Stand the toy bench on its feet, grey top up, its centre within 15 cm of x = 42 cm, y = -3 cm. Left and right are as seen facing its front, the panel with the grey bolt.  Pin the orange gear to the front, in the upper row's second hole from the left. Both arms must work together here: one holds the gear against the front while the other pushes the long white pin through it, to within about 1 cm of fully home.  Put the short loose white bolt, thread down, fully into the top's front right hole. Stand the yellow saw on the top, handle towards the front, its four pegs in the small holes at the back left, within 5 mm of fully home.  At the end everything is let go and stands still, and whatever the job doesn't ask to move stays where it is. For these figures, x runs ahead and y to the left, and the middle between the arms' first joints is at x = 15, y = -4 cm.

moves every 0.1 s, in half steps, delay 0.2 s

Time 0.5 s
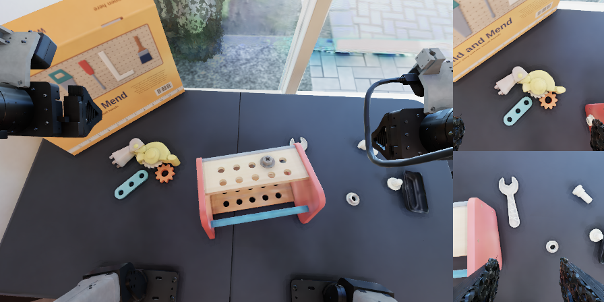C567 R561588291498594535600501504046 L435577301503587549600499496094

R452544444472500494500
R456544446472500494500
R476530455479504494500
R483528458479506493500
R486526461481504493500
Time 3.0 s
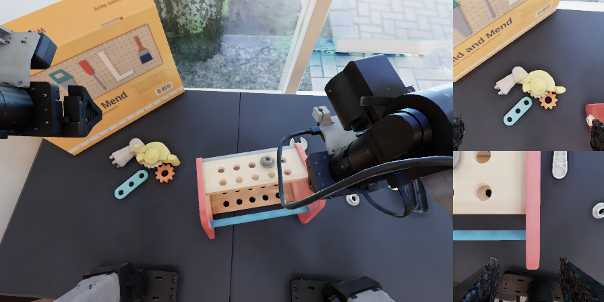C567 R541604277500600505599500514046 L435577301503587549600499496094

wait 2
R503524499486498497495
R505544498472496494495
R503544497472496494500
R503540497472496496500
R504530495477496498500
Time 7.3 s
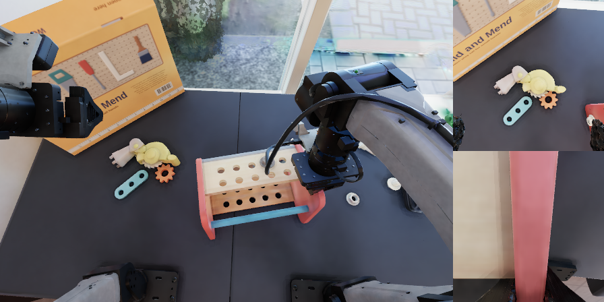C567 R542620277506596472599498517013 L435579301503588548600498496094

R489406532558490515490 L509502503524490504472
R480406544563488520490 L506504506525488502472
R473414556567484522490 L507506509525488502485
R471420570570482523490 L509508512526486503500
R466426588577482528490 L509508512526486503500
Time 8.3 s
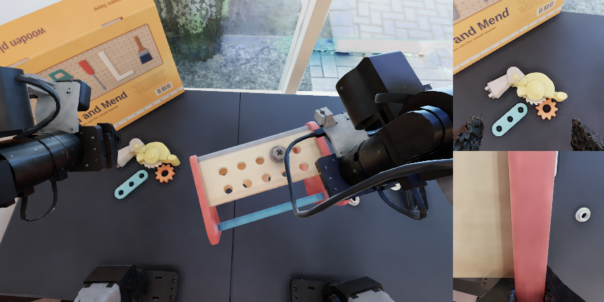C567 R545602277503600509596494527013 L440591297496580560600502503067

R446438633585486537490 L499498515525486502500
R444432626578488537490 L498488518521488501500
R445430618574492535490 L497486514517490500500
R445422623578490537490 L500490513519490500500
R447424619576492536490 L500492511517492500500
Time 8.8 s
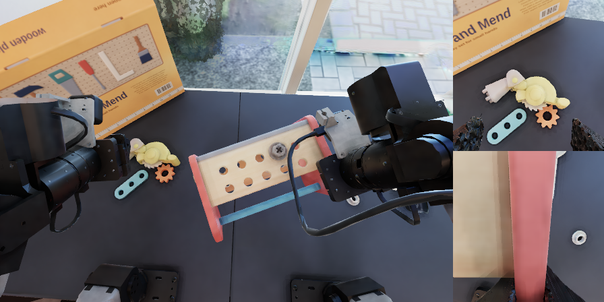C567 R545604281499598521595494532013 L442596296492575565600504508067

R446424615574492535490 L500492506515492499500
R446418621580490537490 L499494508519490500500
R447418619578490538490 L501492509517492500500
R447414617574492537490 L501492509515494499500
R448410615573494535490 L495480513513492498500
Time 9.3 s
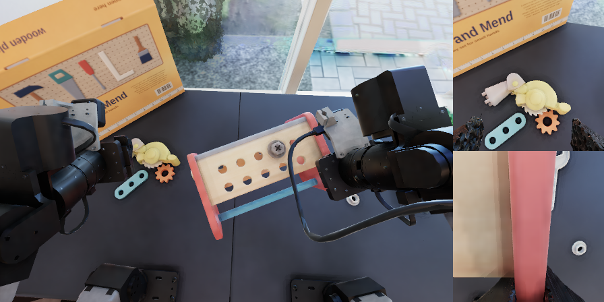C567 R544605283496596526594495534013 L442598296490573568599504510067

R447410613571494532490 L496480511513494498500
R448410609569494531490 L497482509511494500500
R449412607569494533490 L497484509509496499500
R448414615574492535490 L502500505513494500500
R449420624579488535490 L508516501516492502500
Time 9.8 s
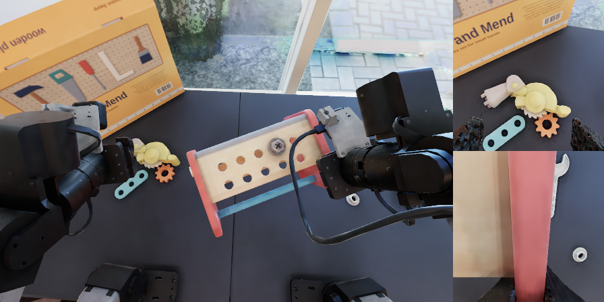C567 R544605284493595530594496534013 L442598297489571570599504512067

R456430629580488533490 L512532496516490502500
R464432625572490526490 L504518499513490500500
R465426626573490526490 L499516504515488501500
R465416621570492523490 L495502507513490500500
R468414614567492522490 L499502504510494501500
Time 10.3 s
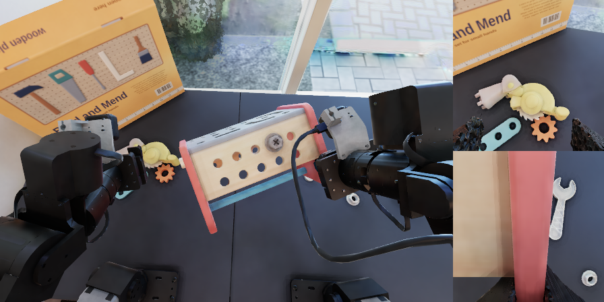C567 R541605287483590541593501536013 L445603295487566574599504515067

R467412616571492521490 L501508504512492502500
R466416619576490525490 L506524500514490503500
R467420622580490527490 L508540496516490504500
R469414616574490524490 L500524500515490501500
R470402613571492521490 L494502504513490500500
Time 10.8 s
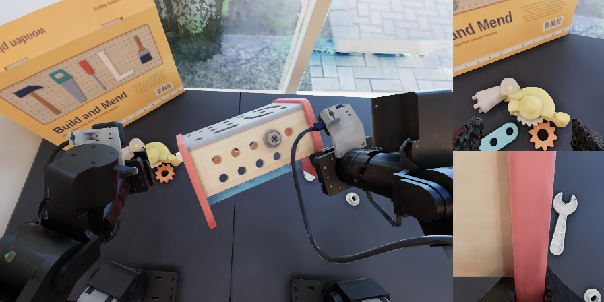C567 R540607291478585547592503538013 L446607295484561578598504517067

R470392608568492518490 L493486508509492499500
R472394602565494519490 L495488507506494500500
R471402604569492521490 L502508501508494501500
R471408611575490523490 L507526498512492502500
R472412613577490523490 L510546495514490503500
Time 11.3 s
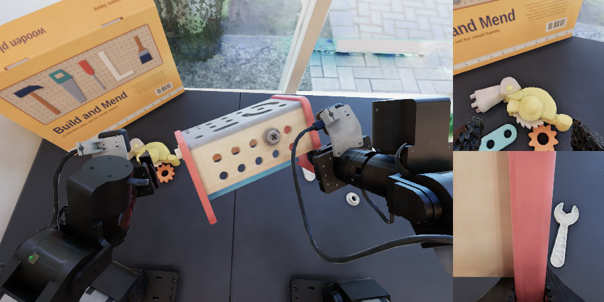C567 R539608293474582551592504540013 L446610295481557580598503521067

R475414612577490523490 L506548496516486504500
R475410612579490522490 L503540499521484501500
R477400606576492519490 L497516501519486500500
R477392598571492515490 L492498504515488499500
R480384591567494514490 L492486506511492498500
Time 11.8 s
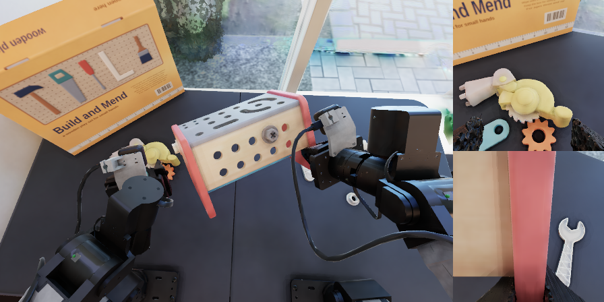C567 R537612298467575557590507542013 L449620293477551583597504524067

R480392593569492516490 L497508501508492501500
R481402595570492519490 L503530497509492503500
R480410597574492520490 L505542493509492503500
R480412597574492520490 L502542494511490504500
R480408597574490518490 L501532498514488503500
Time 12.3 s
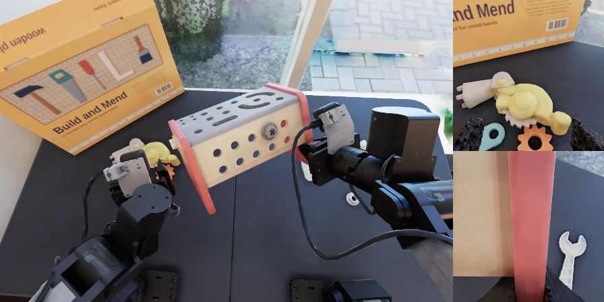C567 R536612301463570561589508544013 L450622293475545586596501527067

R481402600575490521490 L500526500515488501500
R481402600575490521490 L500524500515488501500
R480406597574492520490 L500522500515488501500
R482406591572492519490 L500520500512490502500
R483404589572492519490 L498518499513490500500
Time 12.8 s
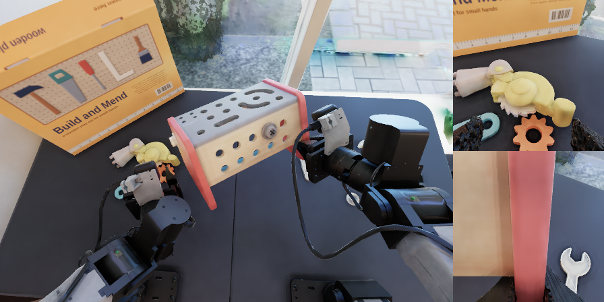C567 R535616305458561567587509548013 L452630292471540587595502531067

R483400588571492521490 L498516499513490500500
R484398586571494521490 L499518497510492501500
R485398584569492521490 L498518499510492501500
R486398580567492520490 L497518497510492501500
R486402586565490519490 L497518497510492501500
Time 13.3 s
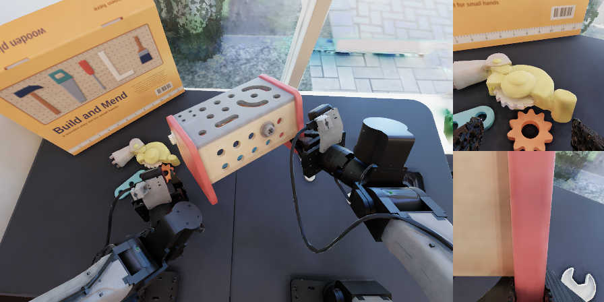C567 R534620310452553570585509552013 L453635292468535588594501534067

R485408590562488518490 L499516497510492501500
R481418593558486517490 L496514499508492501500
R483420596557484514490 L497514497508494501500
R483418600559484513490 L497514497508494501500
R484412605562484512490 L496518494508494503500
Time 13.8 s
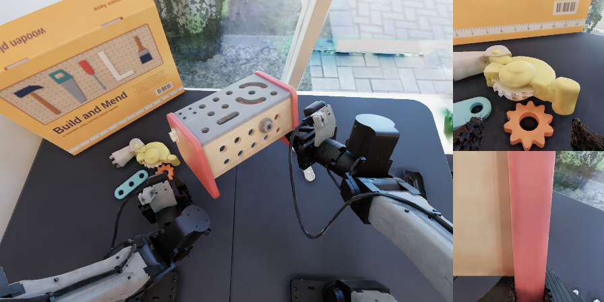C567 R532626317445548569582512556013 L454640292465531588593500537067

R485412601564484510490 L495516496508494503500
R484416592565486508490 L495512496508494503500
R485418582563486508490 L495508496506494502500
R488410570561488507490 L495504496503496503500
R489408566559490506490 L492502497502496505500
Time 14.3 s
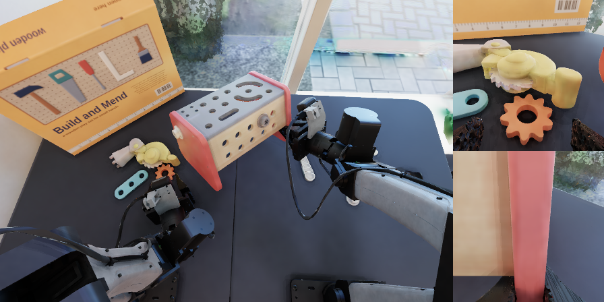C567 R531633324440545566578516561013 L454643291464528589592498538067

R491408567557490506490 L491504497500496506500
R492416565556492505490 L491506495497498508500
R492420563554492504490 L489506494497498509500
R495422560554494504490 L491506495497498509500
R494424559554492504490 L491506495497498509500
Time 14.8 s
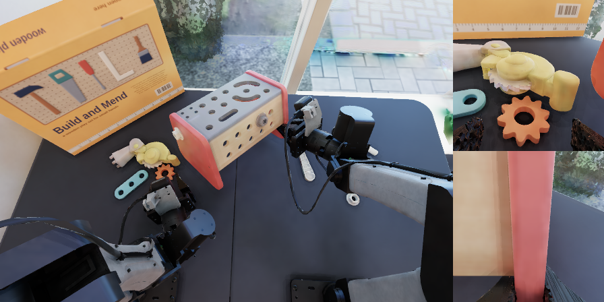C567 R530635327437542565576515564013 L455643292463527589592495539067

R494428559552494504490 L493506495495500507500
R495426556549494505490 L495506496496500505500
R496424552547496504490 L497504497
R498422548545498504490 L498504499
R498422548545498504490
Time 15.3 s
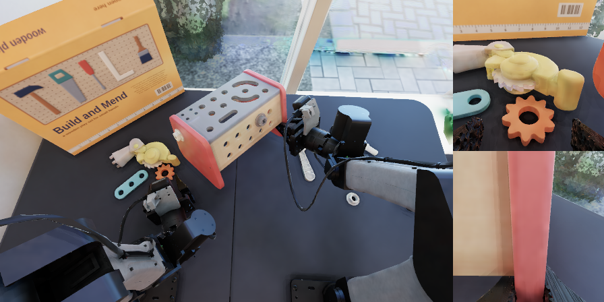C567 R529636329435540565574513566013 L454643291462526589592498540066

R498422548545498504490
R498422548545498504490
R499422544545498504490
R498424540544498503490
R499426533541498504490
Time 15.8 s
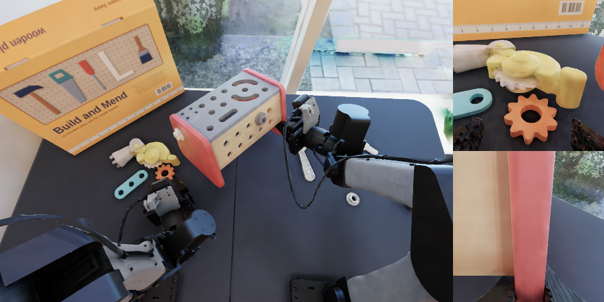C567 R529636331435539565574513567013 L454643291462526588592499540066

R498432529537500503490
R500440523533500501490
R503450522530502500490
R504458518526502499490
R503466516522502499490
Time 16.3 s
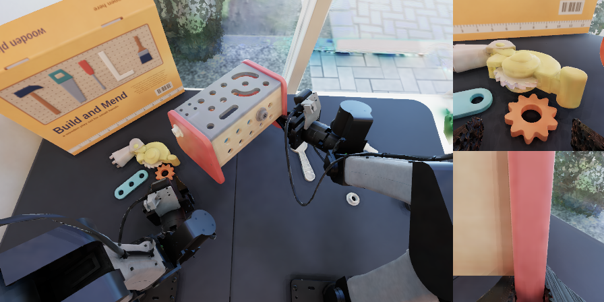C567 R528631333433532567572509569013 L454644291461527588592500540066

R504474512518502498490
R503480510513502498490
R504488508507502498490
R502494505
R503500503
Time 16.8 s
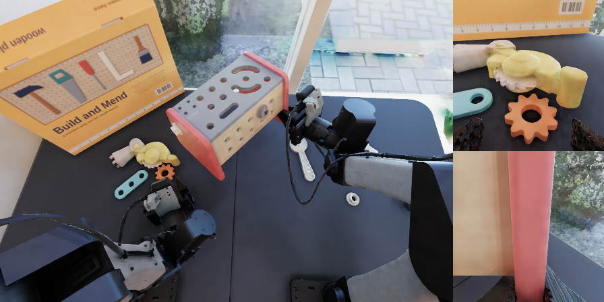C567 R528627335433525569572502569013 L454644291461527588592500540066

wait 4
R504510501
R502520501 L502502501498504499500
R502530501
R502534501 L501504503496504499500
R503534499 L497506501
R503532499 L495506502496504501500
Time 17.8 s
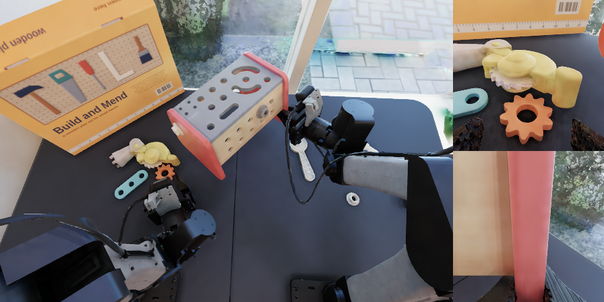C567 R528629336433525569572502569013 L455643291463527589592498539066

R501530496 L492506504
R502532494 L494506504496502501500
R502534494 L497504508
R503538492 L499504510496504499500
R501538490 L498504512
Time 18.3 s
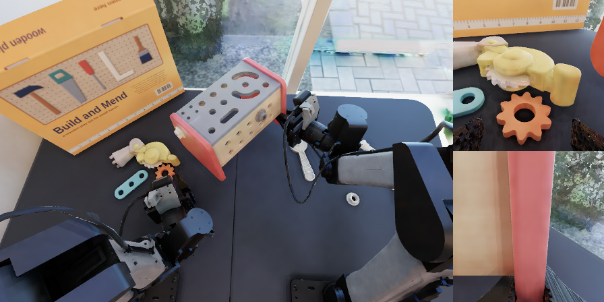C567 R529634337433525570572502569013 L455644292465529589593499537066

R501536490500504500490 L500504513
R501532490 L500504513496504499500
R502530488 L500502513497504497500
R501528485 L500502513497504497500
R501528485 L500504513497506497500
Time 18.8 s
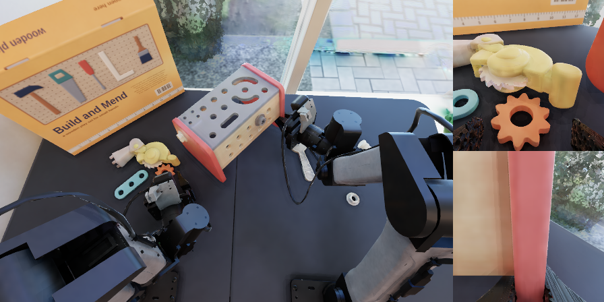C567 R529639337433524570572500569013 L455646294466531589593500536066

R501528485494504500490 L500506513494506498500
R502530484494504500490 L499506515494506498500
R502532484494504500490 L502504513495508496500
R502534484494504500490 L501504515495508496500
R502536484492504499490 L501506515495510496500
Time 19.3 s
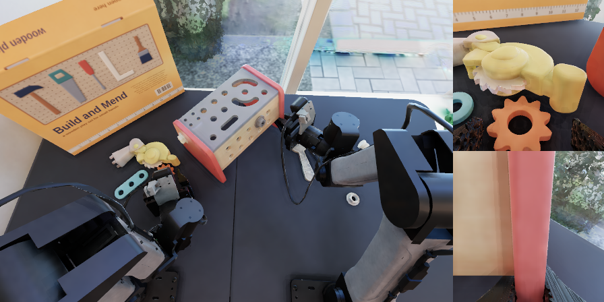C567 R529640337433522570572499569013 L454647297468535588594500534066

R502538484492502497490 L500506513493510495500
R502540484492502497490 L500508511493512495500
R502540484493502495490 L500506511491512495500
R502538484493502495490 L500506511491514495500
R502538484491502495490 L499506508491516495500
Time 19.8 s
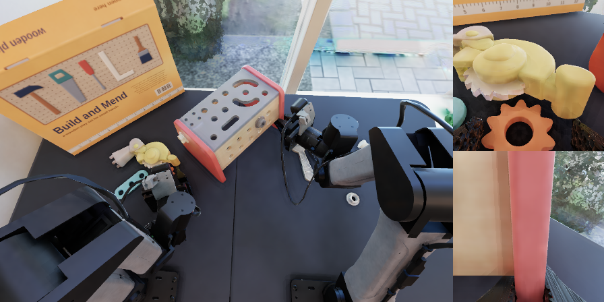C567 R529641338432521571572500569013 L453649299472539588595500530066

R502538484491502495490 L498508506489516496500
R502538484491502495490 L499506504489518496500
R502538484491502495490 L505502504493516495500
R502536484491502495490 L505506498494512498500
R502534484491502495490 L505508493494508500500
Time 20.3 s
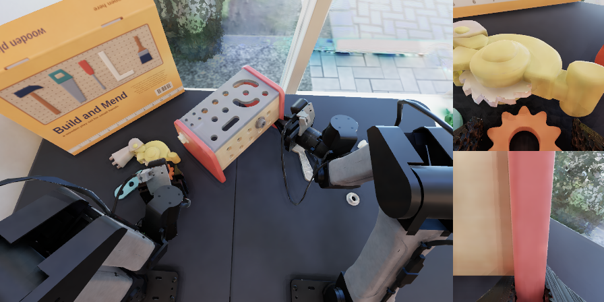C567 R529641338432520571572500569013 L451650301478545587597499525066

R502534484491502495490 L502506494496506501500
R502534484491502495490 L499504496
R503532486491502495490 L498502495
R502532488489502494490 L498502495
R501530490489500494490
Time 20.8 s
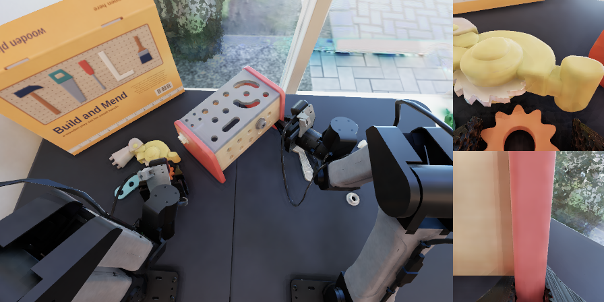C567 R529642337433520571573500569013 L452651301482547587598499521066

R501530492489500494490
R503530492491500495490
R503528492491500495490
R503526492491500495490
R501524492491500497490
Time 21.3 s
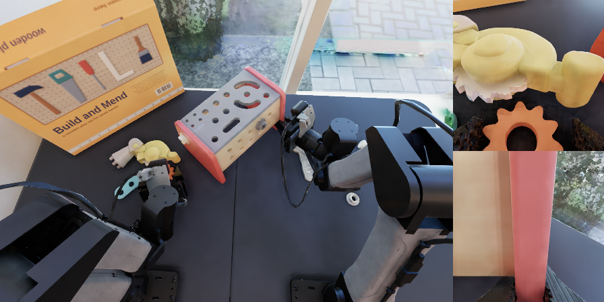C567 R529642337433520572573500568013 L452651301483547586598499520066

R501522492492500497490
R500520494492500497490
R500518494494500498490
R498518493494500498490
R500516494494500498490
R499516496494500498490
R501514496
R501516496
R502516494494500498490
R501516496494500498490
R500516494494500498490
R500516494494500498490
R500516494494500498490
R501514496
R501514496
R501514496494500498524 L499500504
R499516496494500498524 L496500505
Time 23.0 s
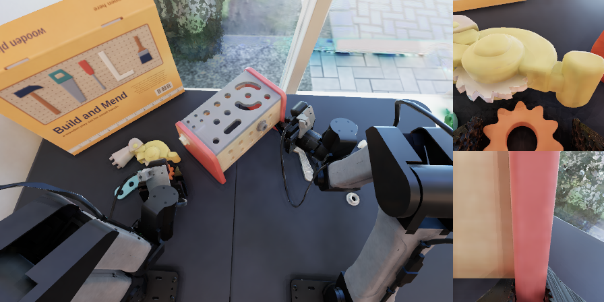C567 R529643337433521572573499568013 L452651301483547586598499520066

R501508498495500502519 L499500504500500500460
R503476516504504508500 L503498503500500500460
R503476516501506509500 L505500504500502500460
R500476517500506511500 L505500504501502498460
R503478516500506511500 L505500504501502498460
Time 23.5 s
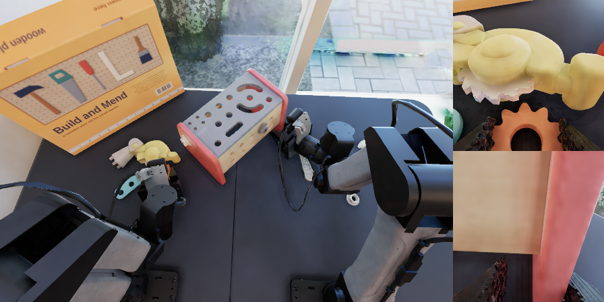C567 R529648333433527569571498570035 L451651301482547586598499521047

R515472505501506509500 L519498494504500499490
R524468494501504509500 L529496483506496500490
R530460481502504507500 L533492478510494501490
R539450467502502507500 L523490478510486501490
R539426461504502508500 L506488483510482501490
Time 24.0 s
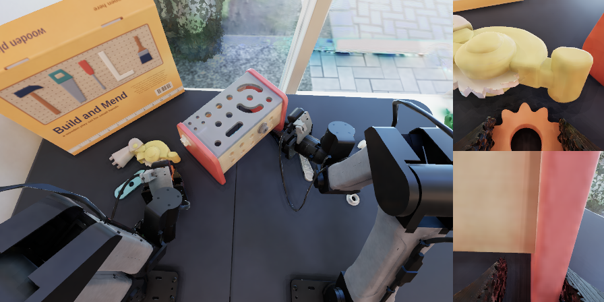C567 R530648333434527570572500569035 L455651299484546587598500518047

R535402462508498507500 L500486487510480501490
R517402476514494507500 L495482496511482500490
R515410486511504510500 L496480499511484498490
R517432487500516517500 L496480499511486500490
R526444488494528523500 L500476500513490500490
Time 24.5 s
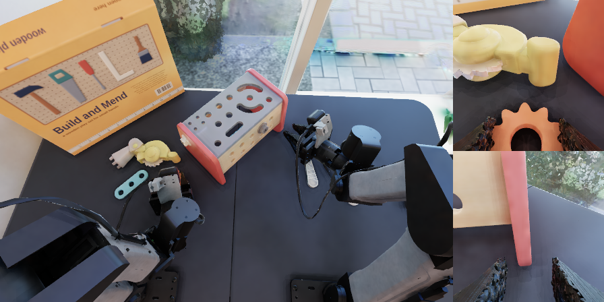C567 R539642327438530572577505564035 L458649296481543588598501521047

R536442500494538523500 L499472502513490500490
R541444510494544523510 L496470505513492500490
R544446514494546523510 L496470505511492500490
R543446516495548526505 L494472504508494501490
R542446513495548526500 L492474504508496503490
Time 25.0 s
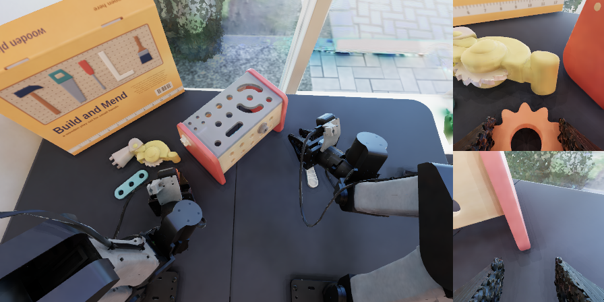C567 R543641324448536577585522548042 L458646296478538590597499524047

R542446513495550526500 L492474504507496505490
R544444514495550526500 L491478501504498508490
R541446515495550526500 L490478499501498509490
R538450512493548525500 L491478497499498508490
R536452511493548525500 L504486482496502516490
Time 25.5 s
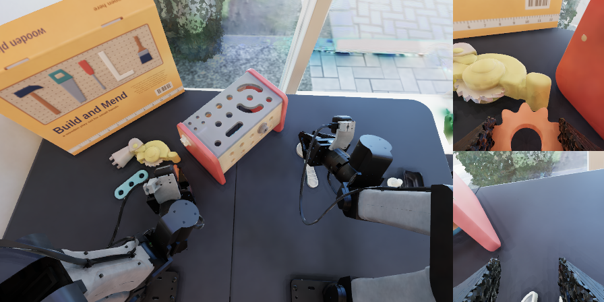C567 R551642323468544584591538516044 L459640297480534592597495523047

R538450514493548525500 L520494469494508523490
R538448518496550524500 L531498460494510528490
R541442523498550525500 L531494460497508526490
R540434529500550523500 L525490465499504525490
R542432532502552524500 L523488466500502523490
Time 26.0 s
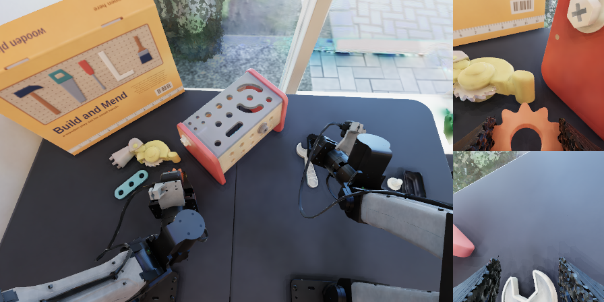C567 R558645320486558580586547481044 L464638292485533593599503515047

R540432531503552522500 L523486466501504526490
R539436527500552523500 L525484466503506527490
R539436527500552523500 L527482465504508531490
R539436527500552523500 L532482465505510534490
R540438525501552522500 L538480465507514541490
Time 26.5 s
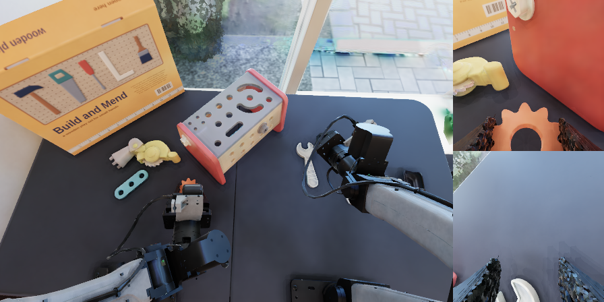C567 R565646320502570572570550450044 L473637285492534594599517503047

R541440523501552522500 L540478465509518546490
R543446522498552523500 L542474472510520548490
R541452521496552522500 L542472477512522549490
R543458522494554521500 L543470486515524552490
R545468516492556523500 L546470491516526555490
